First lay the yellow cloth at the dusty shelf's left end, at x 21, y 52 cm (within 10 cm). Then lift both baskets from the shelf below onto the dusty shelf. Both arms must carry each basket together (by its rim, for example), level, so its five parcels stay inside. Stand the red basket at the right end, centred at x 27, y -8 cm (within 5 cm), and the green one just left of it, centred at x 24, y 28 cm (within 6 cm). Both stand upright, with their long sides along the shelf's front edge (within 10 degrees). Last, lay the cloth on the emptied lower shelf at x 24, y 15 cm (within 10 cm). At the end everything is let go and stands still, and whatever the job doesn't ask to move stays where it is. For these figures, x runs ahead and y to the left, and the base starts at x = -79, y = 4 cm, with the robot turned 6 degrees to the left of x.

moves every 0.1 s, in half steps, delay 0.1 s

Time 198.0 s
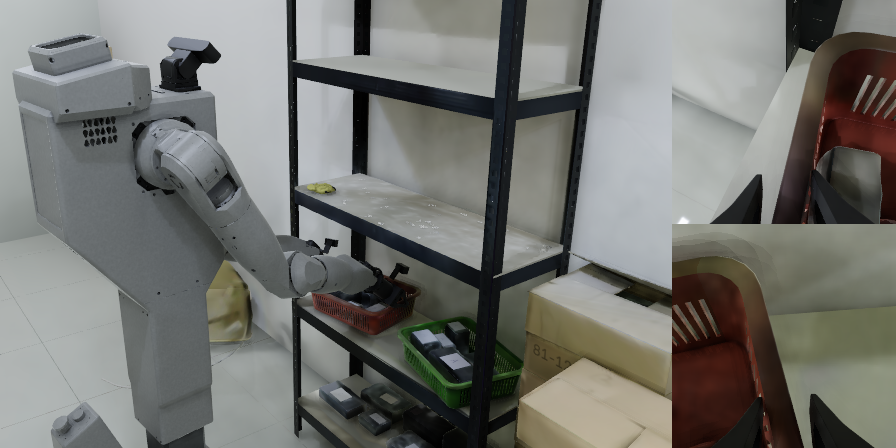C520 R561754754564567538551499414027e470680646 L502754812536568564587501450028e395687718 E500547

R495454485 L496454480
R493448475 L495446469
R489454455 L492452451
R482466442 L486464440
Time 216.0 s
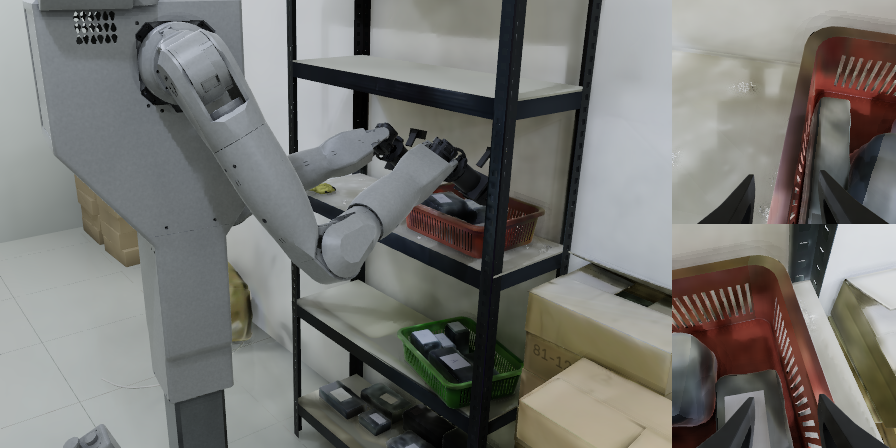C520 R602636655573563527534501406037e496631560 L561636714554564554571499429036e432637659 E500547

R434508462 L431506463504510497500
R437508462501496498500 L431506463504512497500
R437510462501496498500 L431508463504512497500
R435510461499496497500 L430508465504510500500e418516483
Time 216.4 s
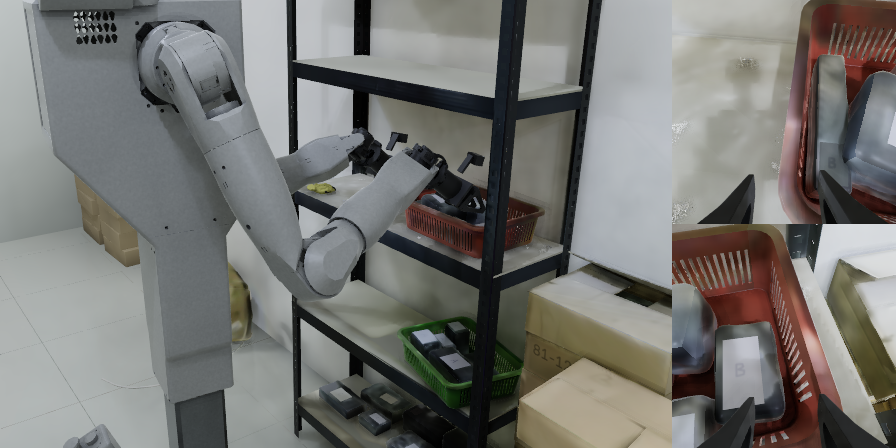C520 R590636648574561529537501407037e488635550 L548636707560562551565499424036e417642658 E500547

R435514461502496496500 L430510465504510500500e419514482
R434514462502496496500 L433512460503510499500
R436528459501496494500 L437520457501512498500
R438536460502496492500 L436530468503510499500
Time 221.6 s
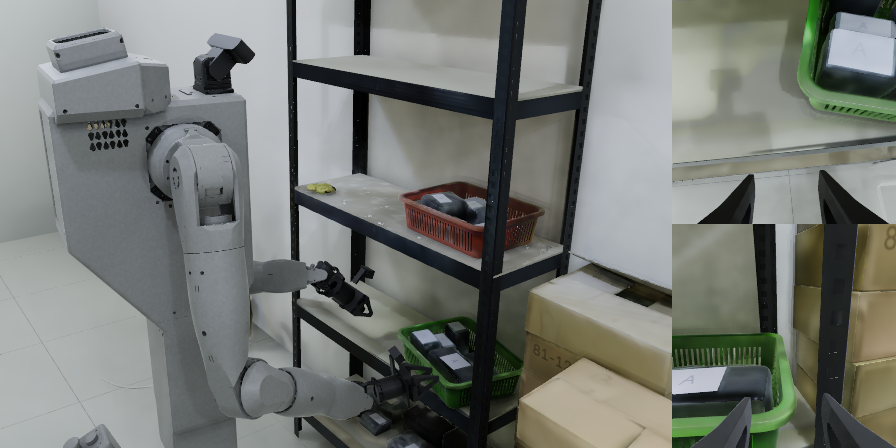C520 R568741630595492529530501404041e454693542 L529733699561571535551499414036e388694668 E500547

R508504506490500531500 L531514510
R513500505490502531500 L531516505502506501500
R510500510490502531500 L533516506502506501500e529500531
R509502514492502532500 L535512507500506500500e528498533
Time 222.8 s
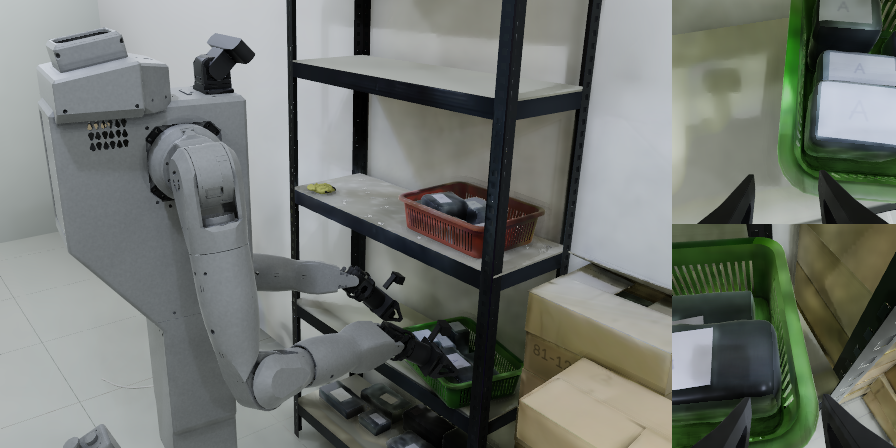C520 R584743639580558518523500403041e464692554 L554741706563571530542500409036e412690680 E500547

R558500552499504520500 L573508532
R537498533499502511500 L549504519
R535496528499500506500 L544500512
R529504527500500504500 L540504510
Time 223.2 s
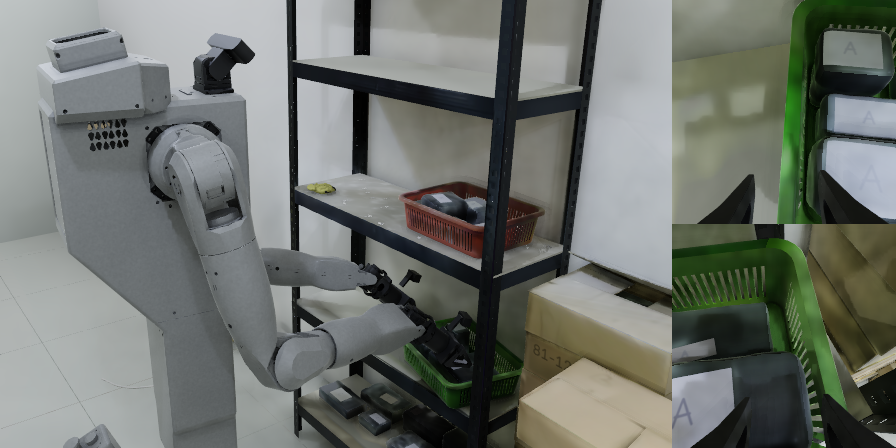C520 R593741647575564517521501402041e473690565 L565741711564571530543500410036e424686682 E500547

R531514523499500506500 L541510513
R521502520 L531498510
R516498525 L528496508
R514502521 L526500507
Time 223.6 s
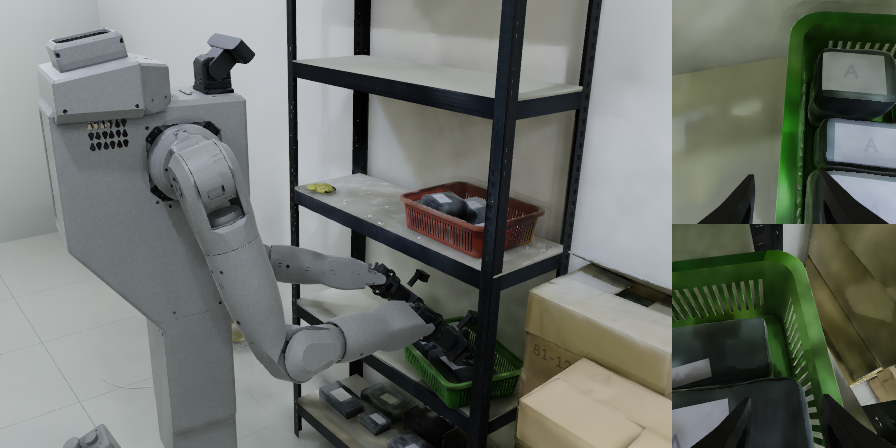C520 R599742648574566515520500402041e478688570 L571741714564571530543500410036e430684683 E500547

R513506518 L522506505
R512504516 L520502506
R510502515 L517500507
R509502516 L515502506
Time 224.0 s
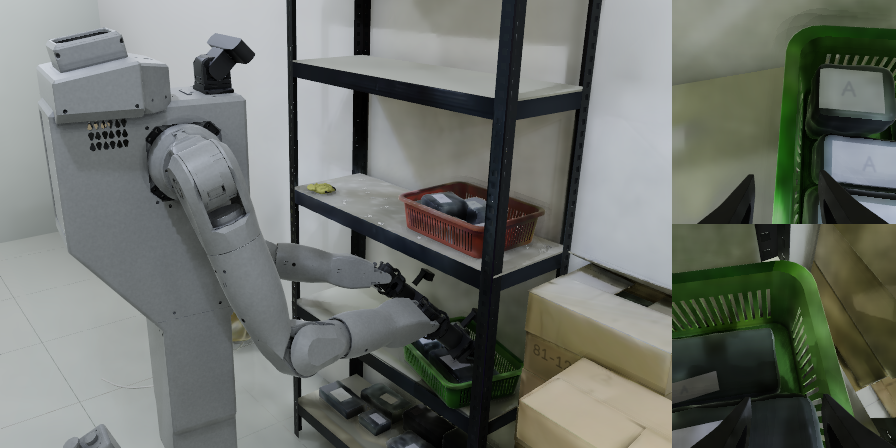C520 R601743650573567515520500402041e481687572 L574742715564571530543500410036e434682683 E500547

R508504515 L516502504
R508504515 L516502504
R502502513 L512500502
R500502509 L505502498
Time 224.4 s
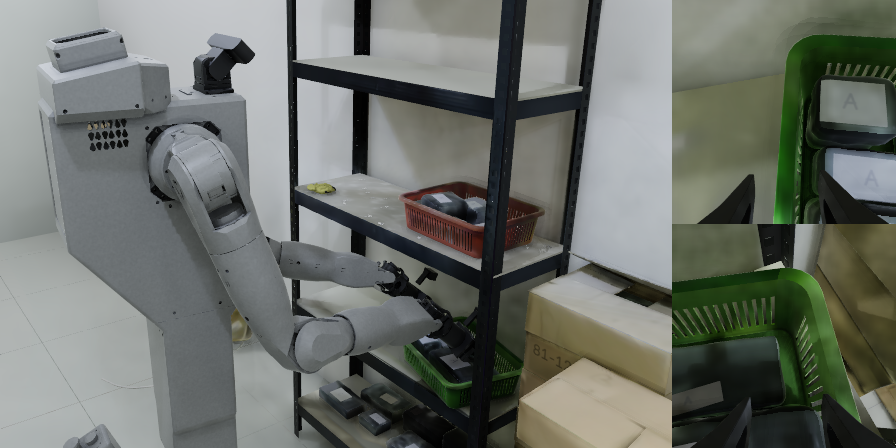C520 R603743652573567515520500402041e482686574 L577742716564571530543500410036e436681683 E500547

R496504507 L501504498
R495504504 L501506498
R497504505 L501504498
R495506504 L499506497
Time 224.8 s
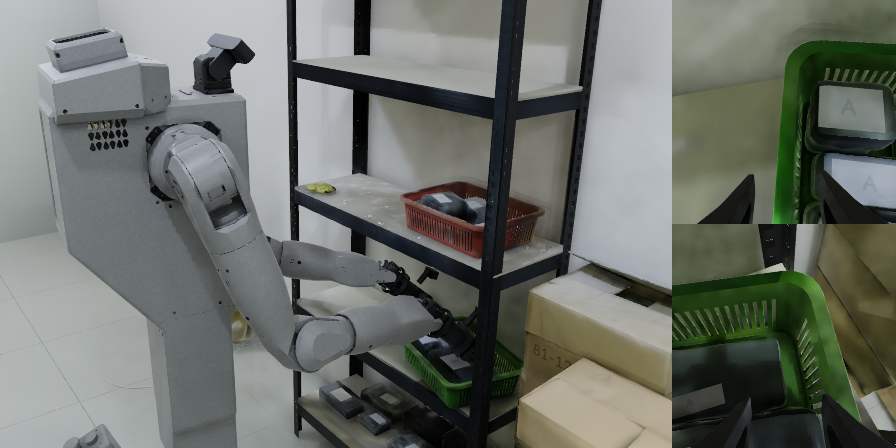C520 R603742652573566515520500402041e483686575 L577742716564571530543500410036e437680683 E500547

R497504505 L500504500
R498504504
R499504502
hold
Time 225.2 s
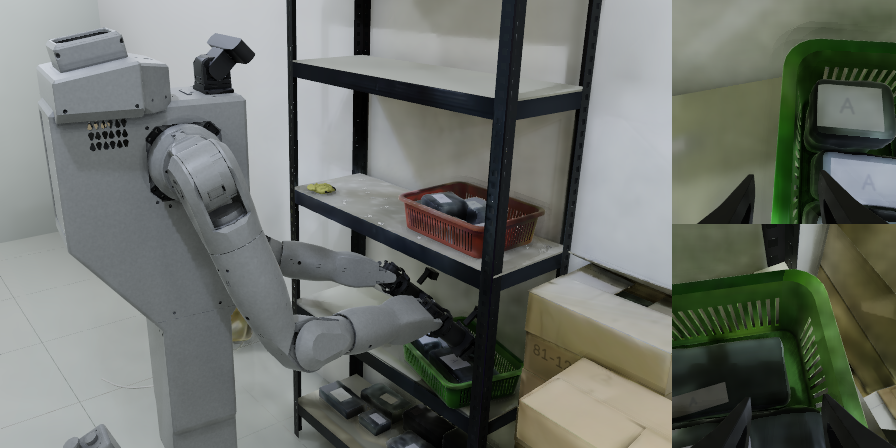C520 R603743653573567516520501402041e482686575 L577742716564571530542500409036e438680683 E500547

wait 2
L516520508500502500500
L531536514500504500500
L530544516
L528536511
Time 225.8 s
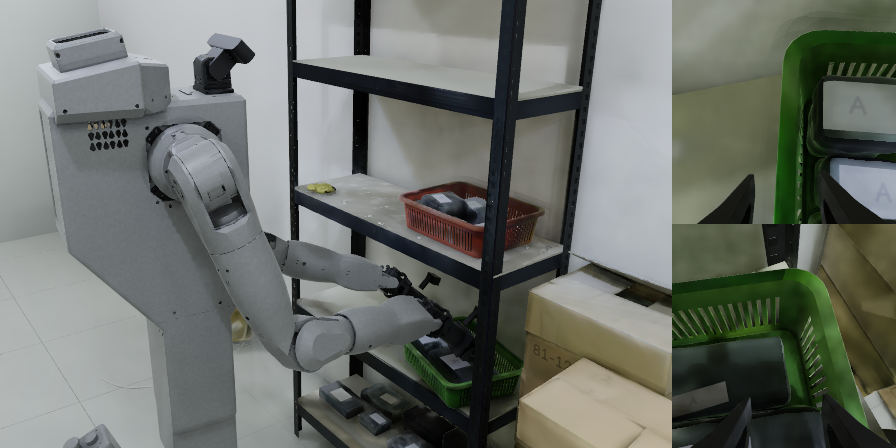C520 R603743653573567516520501402041e482686575 L580749718564571529541501409036e443677683 E500547

L514536508
L506534506
L492520519499500502494
L482510525499500502494
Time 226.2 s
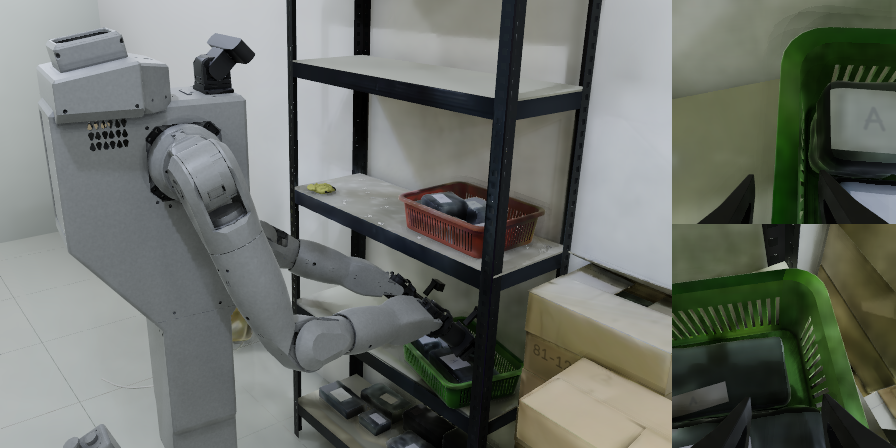C520 R603743653573567516520501402041e482686575 L582754719565571528540500408035e448674682 E500547

L480504528
L484504521
L486506522
L485504524
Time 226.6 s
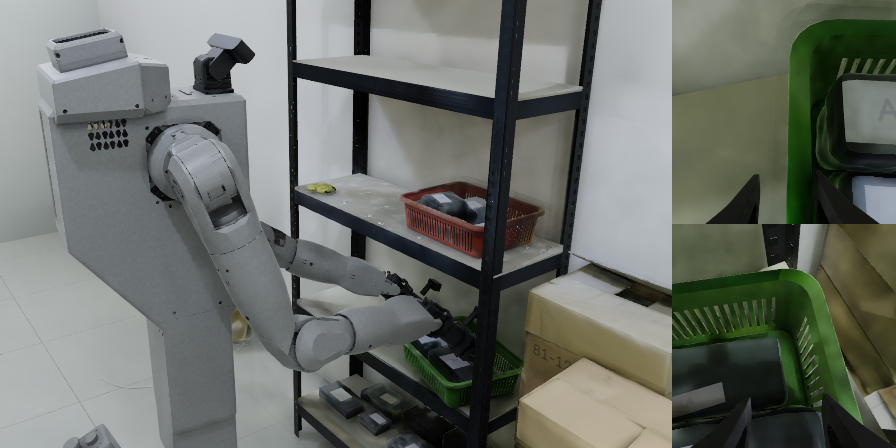C520 R603743653573567516520501402041e482686575 L581754721566570527539499408031e446675684 E500547

L483504527
L482506529
L482504529
L483504527
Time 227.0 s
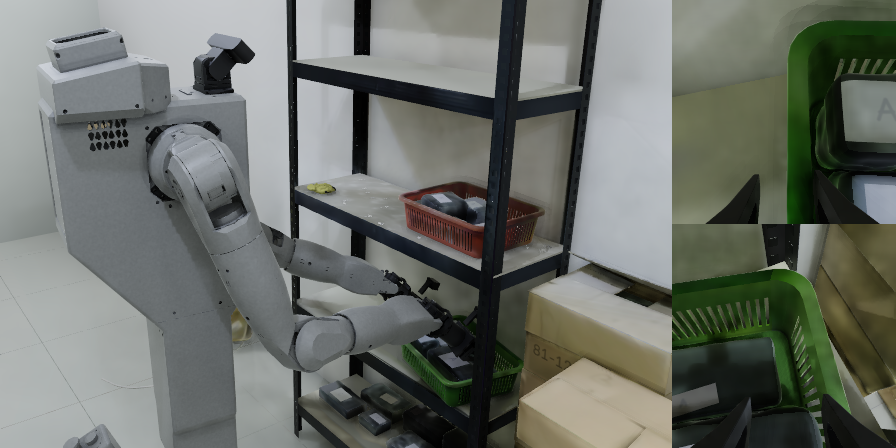C520 R603743653573567516520501402041e482686575 L580753723566570527539499408031e445675685 E500547

L486506522
L490506519
L492506516
L492506516
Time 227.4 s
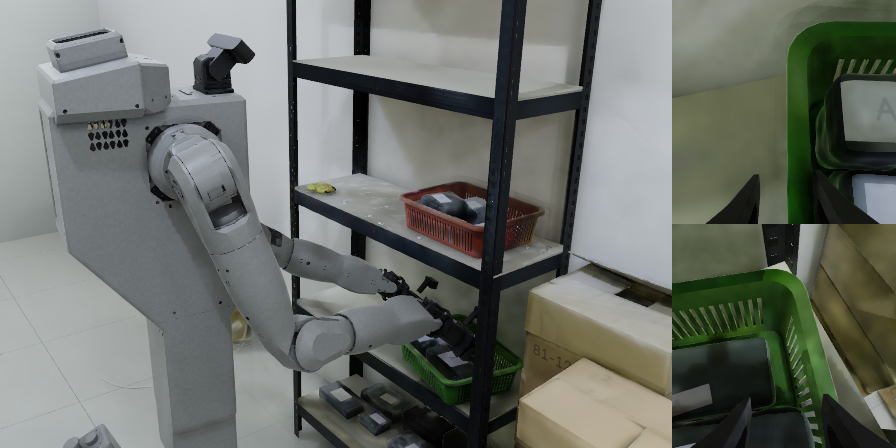C520 R603743653573567516520501402041e482686575 L579753724566570527539498408031e444676686 E500547

L492506516
L492506516
L492506514
L493506512
L495506509
L495506504
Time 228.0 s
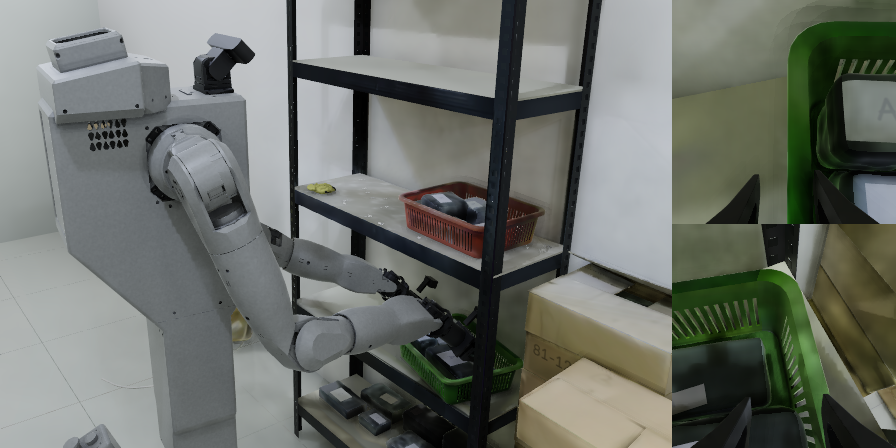C520 R603743653573567516520501402041e483686575 L579753725566570528540499408031e444675686 E500547

L497504501
L497504501
L497504501
L498504499
L498504499
L498504499
L498504499
L499504497
L501504498
hold
R518512496500502500500 L501504494500498500500
R540522492500504500500 L503504490500496500500
R549526492 L504504488500494500500
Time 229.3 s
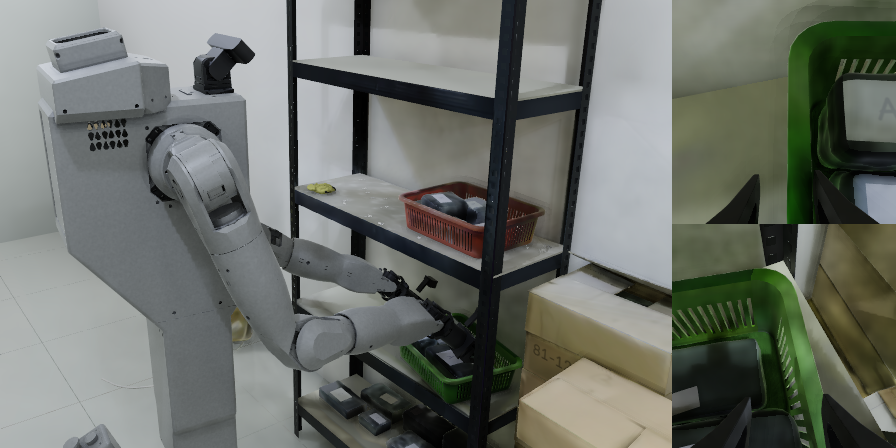C520 R605746652573567515520501402041e485684576 L578753725565570529541500409031e444676686 E500547

R547518498498504499500 L505504487
R538516497 L506504485498498499500
R520518504 L508502486
R510522503 L509498487
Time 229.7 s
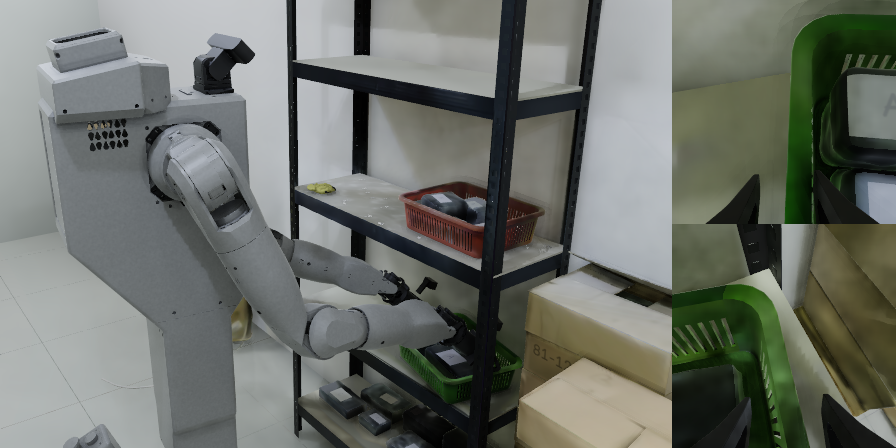C520 R614749651573567513517500402041e490681581 L578754725563571532544501410031e445676685 E500547

R504524502 L509496487
R501520503 L508496489
R499518502 L510496490
R503514504 L510496490
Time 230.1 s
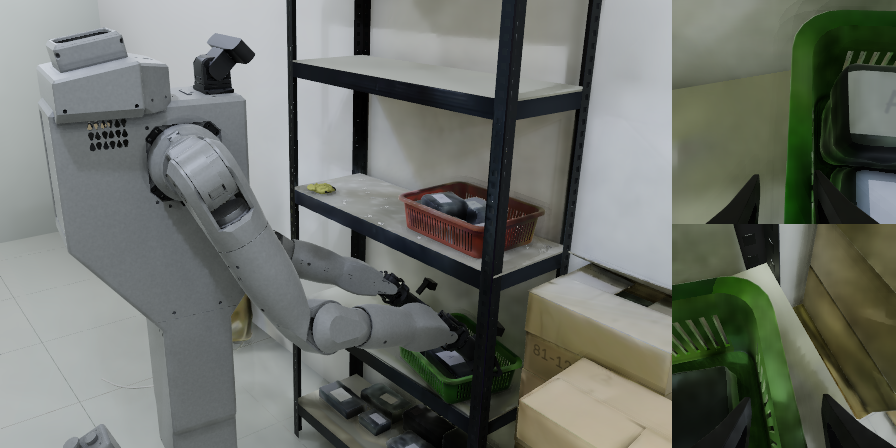C520 R614753650573567513517500402041e492680583 L577755725563571532544501410031e445676684 E500547

R504514505 L510494490
R503514504 L508496493
R500510504500500500460 L507498495499500497469
R498504504501500498460 L505498496499500497469
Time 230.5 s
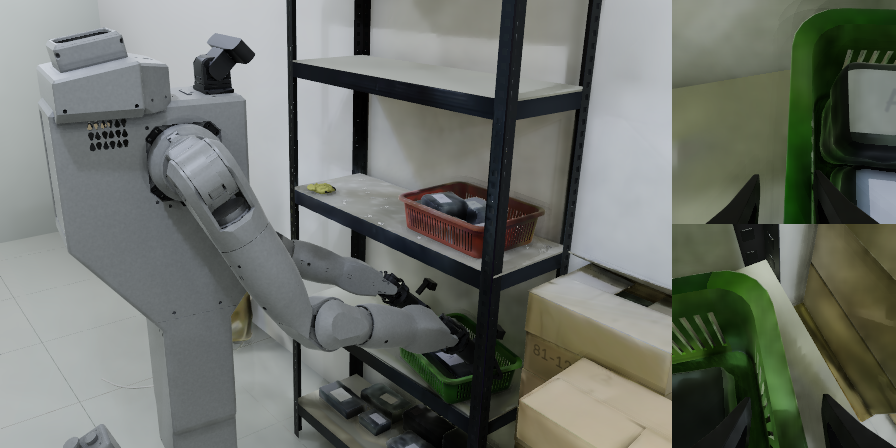C520 R614755651573567513517500401027e493679584 L578755724564571530543499410017e445676684 E500547

R500502504501500498474 L501500503503498499483
R497502501502504501476 L501502503502498501485
R499502502502504501477 L501500503502498501485
R496502503502504501477 L500500500500498500485
R496502503
R496504503 L499504502
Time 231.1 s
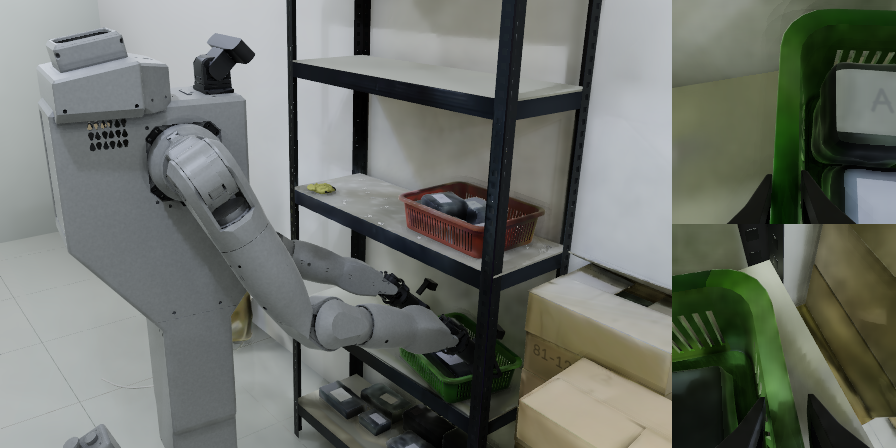C520 R614755651573567514519500402024e493679584 L578755724563571531543500410016e445676684 E500547

R497504501
hold
hold
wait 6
R500486500 L498484499
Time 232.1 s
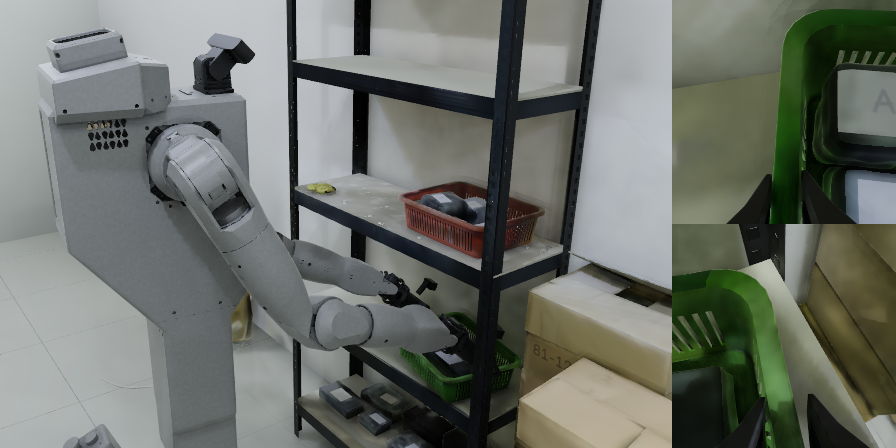C520 R614755652573567513518500402024e492679584 L578755725563571531544501410017e444676684 E500547

R498468499 L498468499
R485454494 L486454497
R479444493 L475450491
R464450492499498493490 L458456489501502494490
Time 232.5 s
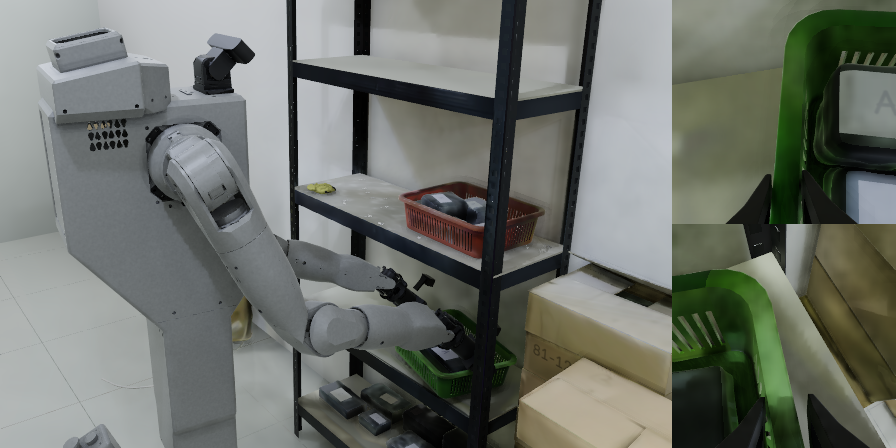C520 R609750651572569513518500402024e488682580 L573749725561573532545502411017e437679686 E500547

R451462490498498495490 L444468486
R448470491499494497490 L436472484500498496490
R451474490499492497490 L432474482499496497490
R463466494498490495490 L438468480500494496490
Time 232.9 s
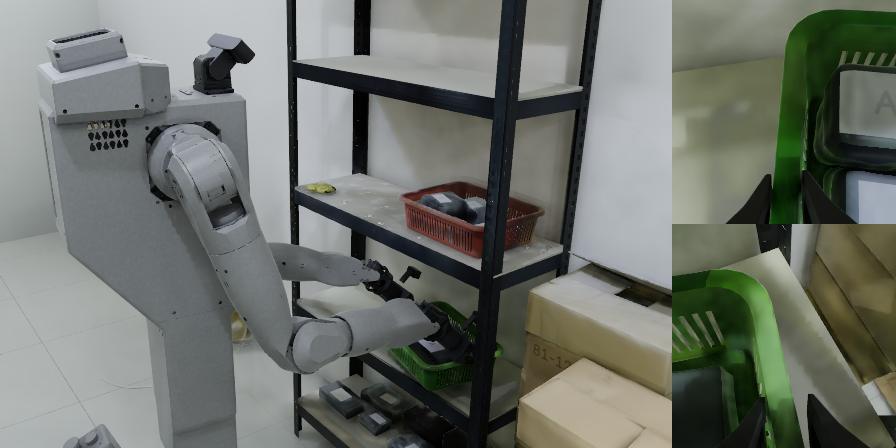C520 R598745651571569515520501402024e479687572 L560744723560573534547502412017e422685686 E500547

R468458496498490495490 L442462481500494496490
R469454495498490495490 L443460479500494496490
R466456491498492495490 L444462477500496496490
R462460486498492495490 L441464475500496496490
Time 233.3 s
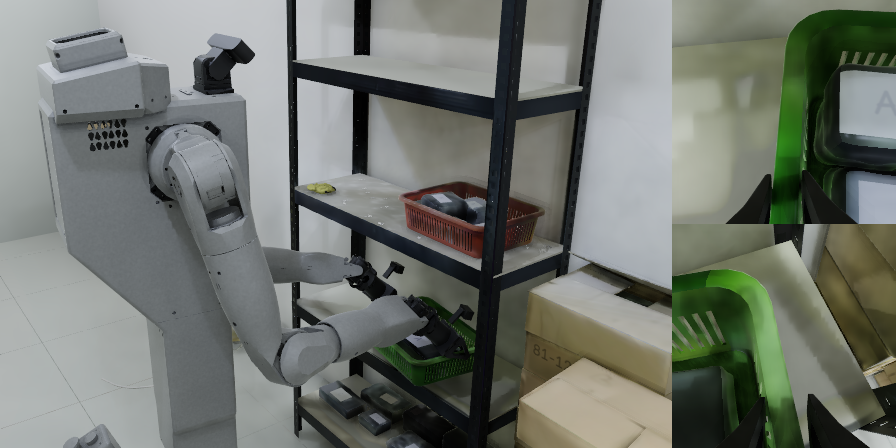C520 R590739650570568519526501403024e473690565 L548738720558572537552502415017e409690683 E500547

R459462483498494495490 L440466472
R457462479498494495490e452516467 L441466471500498496490
R457462475498496495490e449514468 L443466467
R453462473498496495490 L444466465500500496490
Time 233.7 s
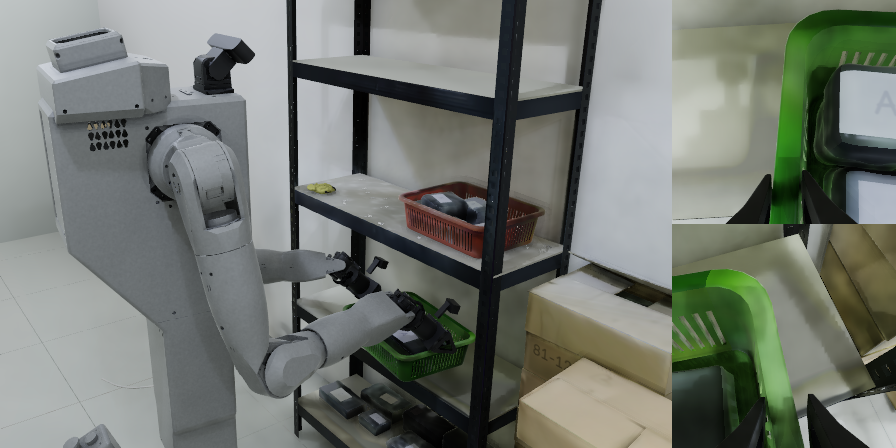C520 R579733647569569522529501404024e465692559 L535732716557572539555502417017e396692679 E500547

R452462472498496495490 L444466465
R454462471498496495490 L445464464500500496490
R454462471498496495490 L444464465
R453462473498496495490 L444464465500500496490
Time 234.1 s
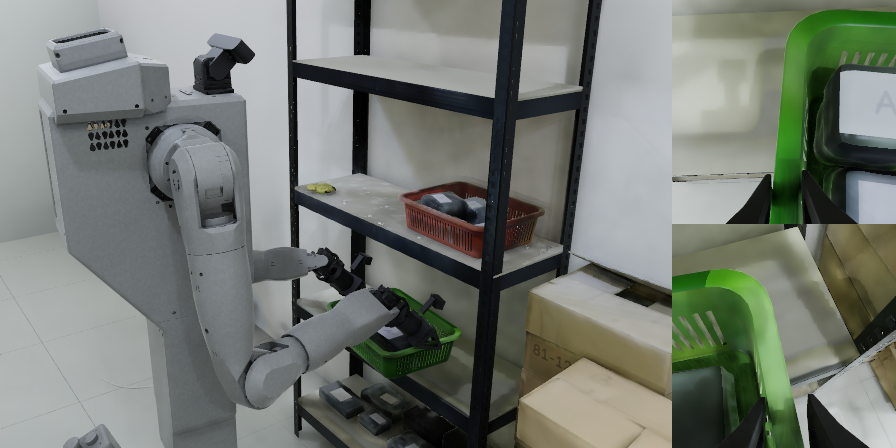C520 R568728643569569523531501405024e456694552 L523727711556572540557502418017e384693674 E500547

R452460472498496495490 L442464464
R452454470498496495490 L445456464500500496490
R454446471498496495490e449502473 L445450464
R460434474498496495490e451502481 L450436466500500496490
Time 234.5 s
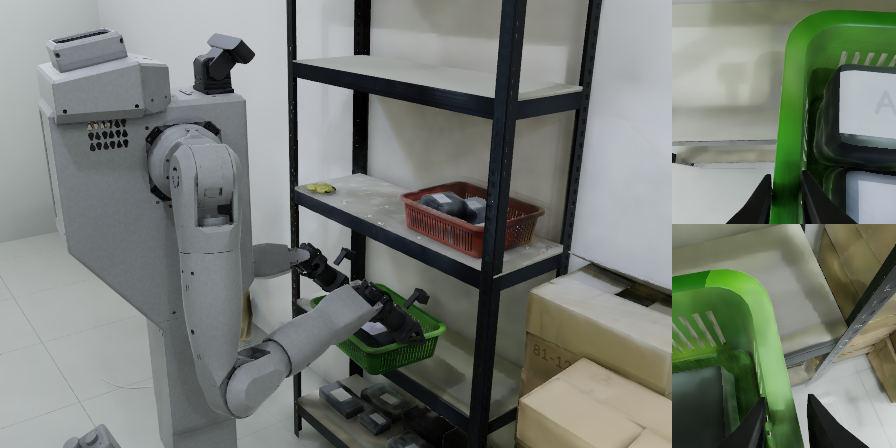C520 R557721638568569524533501405024e447694546 L510720705555572541558502419017e374692669 E500547

R459424478499496493490 L452426470
R469410481499498493490 L464412474
R477400483499498493490 L471404478500500496490
R492388489501500494490 L486394484e512508470
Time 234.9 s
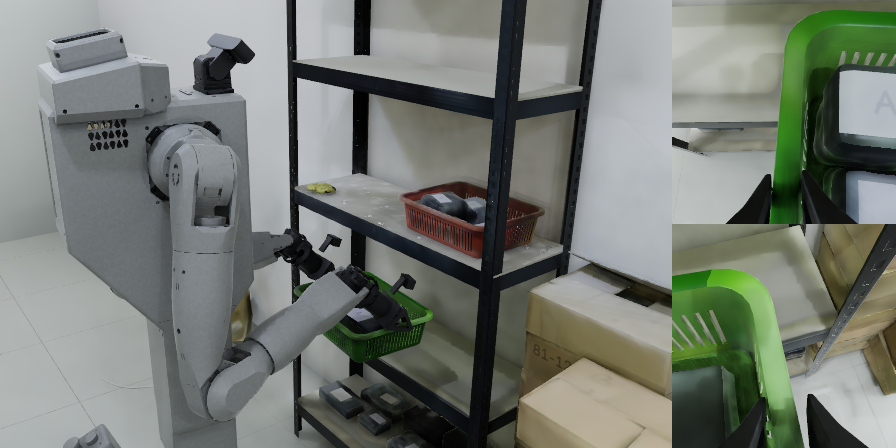C520 R549707635567569525534501406024e441694545 L501705701554573542559502419017e368692665 E500547

R501382494501500494490 L498386487501500494490e516504520
R508376498500500491490 L506382494502504488490
R520410497499500488490 L511416497501504494490
R516408500500498491490 L505412498502502492490
